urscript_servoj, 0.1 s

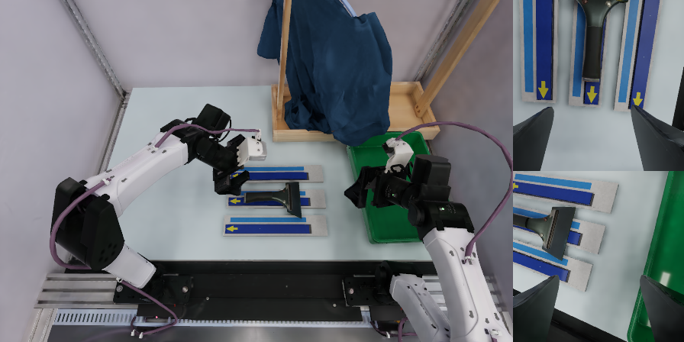R joints -5 44 38 -36 -27 -1, 226 -248 172, 70 40 -59, 28 -92 -29, 87. L joints -30 91 73 -49 30 46, 267 79 155, 4 -61 -79, -99 -11 4, 78. Camera -126 11 858, 51 2 -86, 1 -100 -2
servoj([-0.0876, 0.7723, 0.6598, -0.6253, -0.4691, -0.0226]) # right
rq_move(2) # right
servoj([-0.5277, 1.5960, 1.2753, -0.8580, 0.5222, 0.8088]) # left
rq_move(28) # left

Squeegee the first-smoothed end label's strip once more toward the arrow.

rq_move(0) # right
servoj([-0.4811, 1.5296, 1.2672, -0.9040, 0.5345, 0.8615]) # left
rq_move(24) # left
